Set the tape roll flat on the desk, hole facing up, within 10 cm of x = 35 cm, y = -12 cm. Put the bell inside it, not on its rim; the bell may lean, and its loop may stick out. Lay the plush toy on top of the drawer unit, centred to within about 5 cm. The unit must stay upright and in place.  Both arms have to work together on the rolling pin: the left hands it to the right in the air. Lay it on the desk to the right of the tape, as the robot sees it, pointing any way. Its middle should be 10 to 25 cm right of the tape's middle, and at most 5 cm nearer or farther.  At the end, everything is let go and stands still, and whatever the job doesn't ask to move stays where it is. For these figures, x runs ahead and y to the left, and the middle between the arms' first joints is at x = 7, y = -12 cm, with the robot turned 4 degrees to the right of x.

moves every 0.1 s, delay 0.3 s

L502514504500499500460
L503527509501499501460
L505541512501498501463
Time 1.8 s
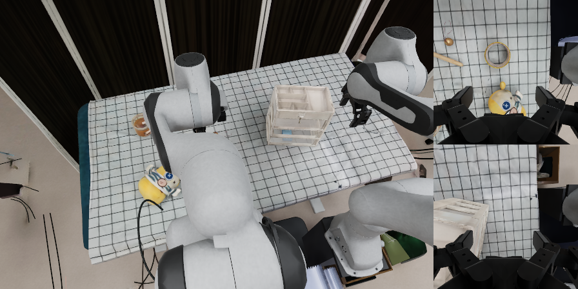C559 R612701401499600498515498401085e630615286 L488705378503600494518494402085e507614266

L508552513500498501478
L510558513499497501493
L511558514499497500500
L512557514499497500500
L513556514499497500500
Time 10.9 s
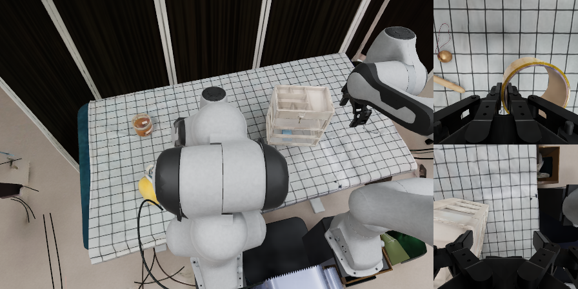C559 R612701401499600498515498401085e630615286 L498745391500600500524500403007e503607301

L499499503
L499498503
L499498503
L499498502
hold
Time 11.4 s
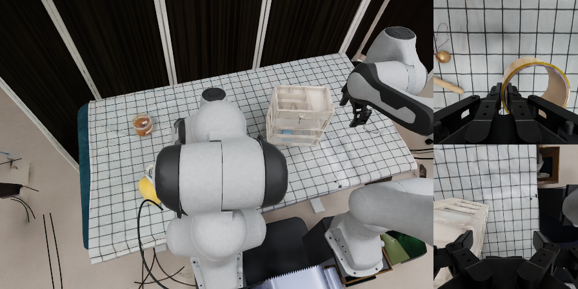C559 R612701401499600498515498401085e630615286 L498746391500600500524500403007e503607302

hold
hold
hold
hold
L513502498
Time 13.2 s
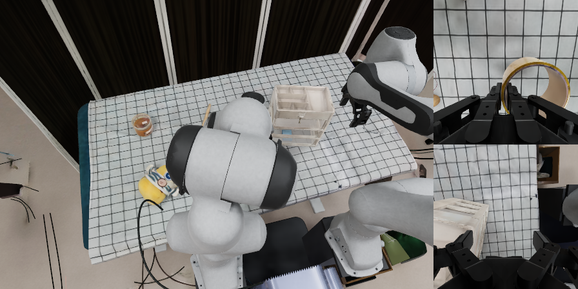C559 R612701401499600498515498401085e630615286 L528749389498600499524499403007e507608307

L535509499
L528514500
L522517501
L520519501
L516516500
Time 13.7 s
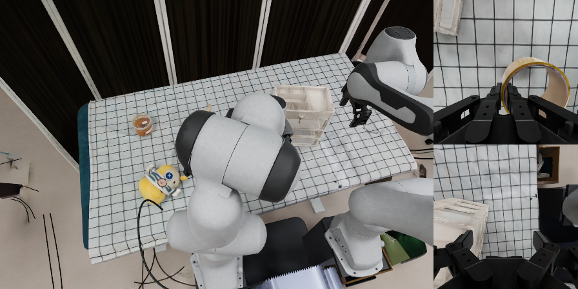C559 R612701401499600498515498401085e630615286 L544752388500600499524499403007e510609313

L512515500
L509514501
L506513501
L505512501
L504511501
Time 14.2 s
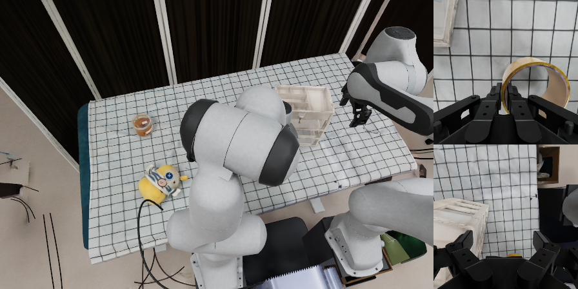C559 R612701401499600498515498401085e630615286 L549758388500600498525499403007e511610321

L504511502
L503511502
L504509502
L504506501
L504503501
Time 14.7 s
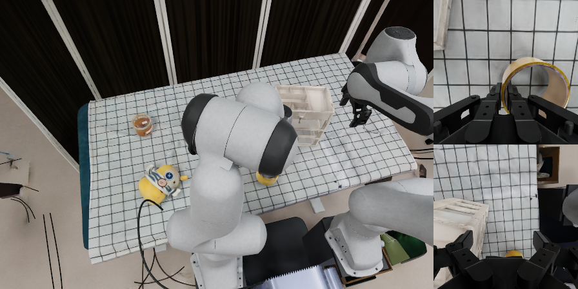C559 R612701401499600498515498401085e630615286 L550763388499600498525499403007e511612326

L503501501
L503501500
L503501500502501500535
L502500500501501500535
L501500499501501500535
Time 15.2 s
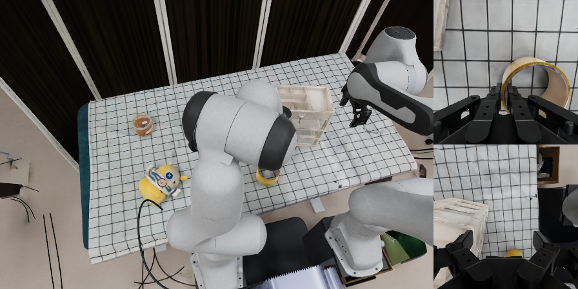C559 R612701401499600498515498401085e630615286 L550764388500600498525498403007e511613328

L500500499500500500522
L499500499500500500510
hold
hold
hold
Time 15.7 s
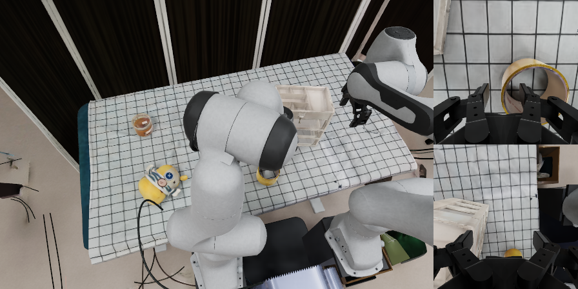C559 R612701401499600498515498401085e630615286 L551764388500600500524500403042e511613327

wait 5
L499486499
L498473499
L493459499
L487449498
L476446497501502504500
L467449494500502507500
L459458491499502509500
L454466489499502509500
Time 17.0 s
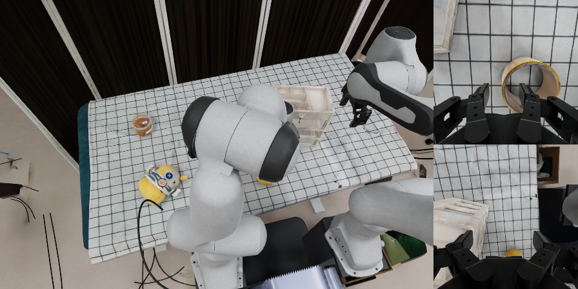C559 R612701401499600498515498401085e630615286 L550757389500600498525498403042e511611321

L451473491499502509500
L448477494498503510500
L447481500498503511510
L448483506498503511510
L451487514498503511509
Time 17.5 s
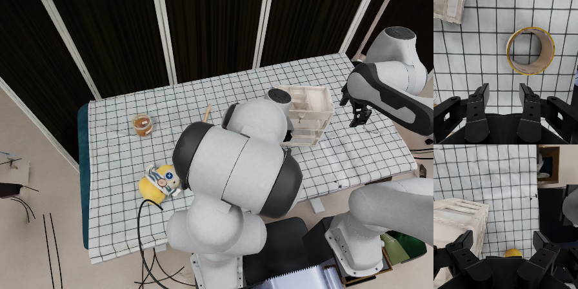C559 R612701401499600498515498401085e630615286 L537745387491600497525499403042e509608305

L454490520497503511500
L459493527497503511500
L464497533496502510500
L470504539496501509500
L475510543495500509500
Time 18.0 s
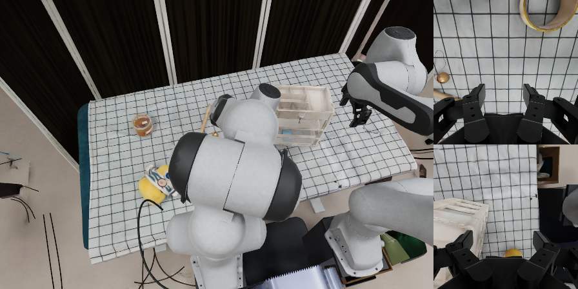C559 R612701401499600498515498401085e630615286 L519741390477597496522501403052e508607303

L481515546495500510500
L486518548495499510500
L493521549495499510500
L497522550496499510500
L500524550496499510500
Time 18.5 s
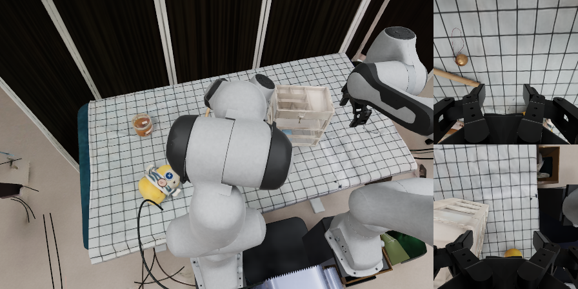C559 R612701401499600498515498401085e630615286 L507743404464593495519502402052e506610318

L502524549496499510500
L500528545497499510500
L497531542497500510500
L491533532498499508500
L488530523499499505500
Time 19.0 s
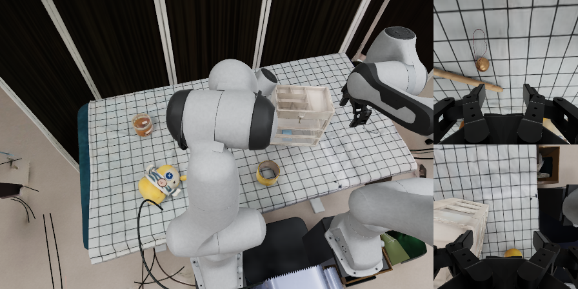C559 R612701401499600498515498401085e630615286 L506751417455589492518500402052e503617338

L486525516499499504500
L489513513
L492508511
L494505511
L494505509
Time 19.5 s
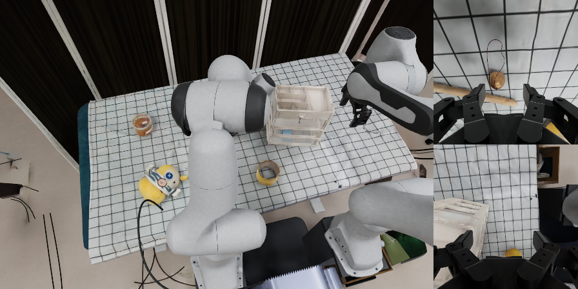C559 R612701401499600498515498401085e630615286 L503765424449585489518498402052e502626352

L494505508
L494506508
L494506507
L495506507
L495505507
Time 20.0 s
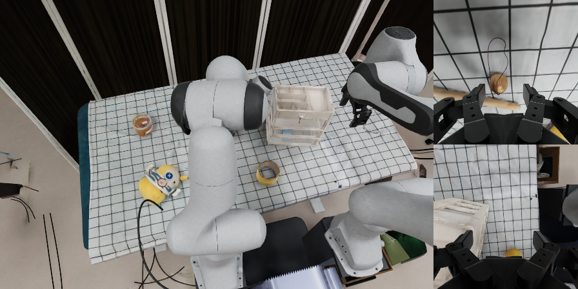C559 R612701401499600498515498401085e630615286 L500768425449585488519498402052e502629355

L496502507
L498500508
L499498508
L499497508
L499496509
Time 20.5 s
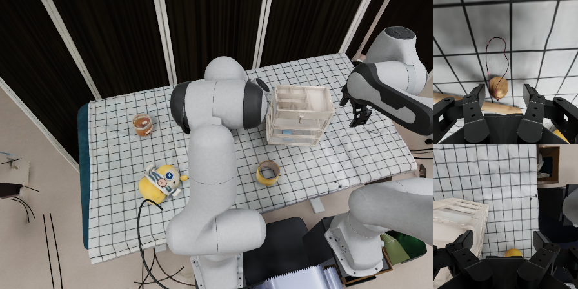C559 R612701401499600498515498401085e630615286 L498771424449585488519498402052e501630356

L499496508
L499497508
L500498506
L500499503
hold
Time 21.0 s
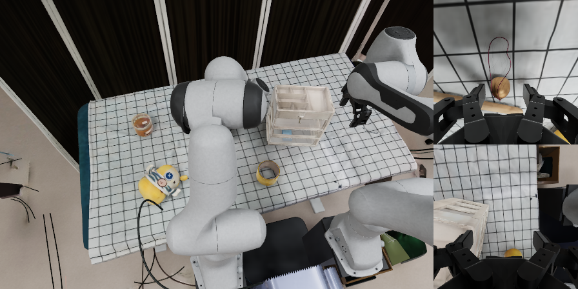C559 R612701401499600498515498401085e630615286 L498771426448585489519499402052e501630356

hold
hold
hold
hold
hold
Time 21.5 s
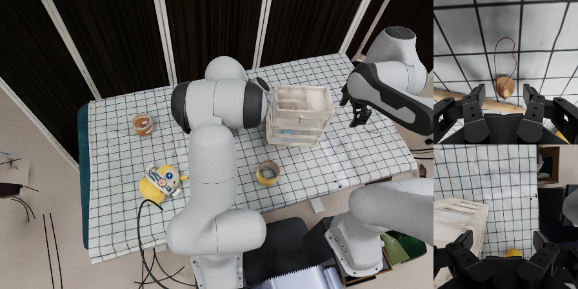C559 R612701401499600498515498401085e630615286 L498771427448585490519500402052e502630356

hold
hold
hold
L500499500500500500460
L500499500500500500460
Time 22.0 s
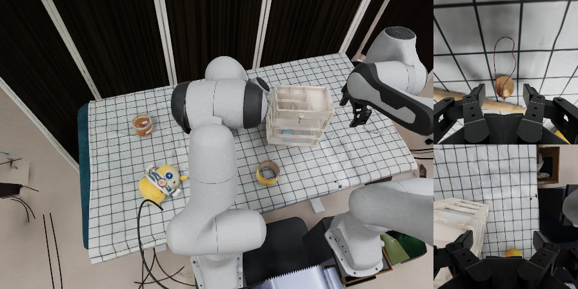C559 R612701401499600498515498401085e630615286 L498771427448585489519499402052e502630357

L500499500500500500460
L500500500500500500466
L500500499500500500475
L500500499500500500474
L501486497500500500474
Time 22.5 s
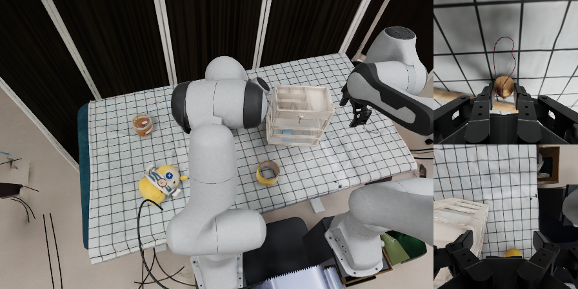C559 R612701401499600498515498401085e630615286 L498770427448584489519499402026e502630357

L501472496
L505461488500502497490
L509453479499504494490
L513456465498507489490
L513461452497510486490
L514470445497511484490
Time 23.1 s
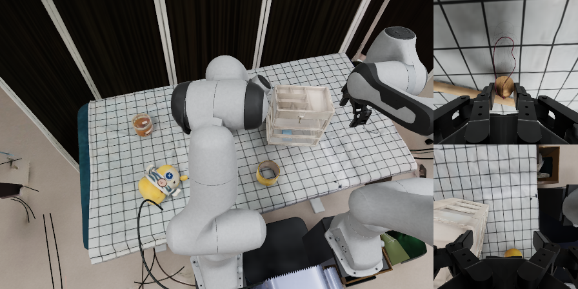C559 R612701401499600498515498401085e630615286 L499766428447584491518500402026e502628354

L514476442497511483490
L517480443498512484490
L520482446499512484490
L525485449499512484490
L527486451499512484490
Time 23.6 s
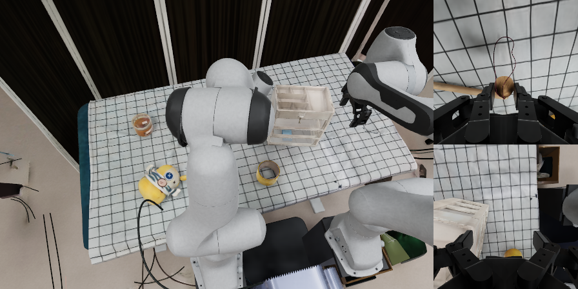C559 R612701401499600498515498401085e630615286 L506755416459591492507495400026e502617338

L528488454500512484490
L529489457500512485490
L530491459501513485490
L532492461501513485490
L534494463501513485490
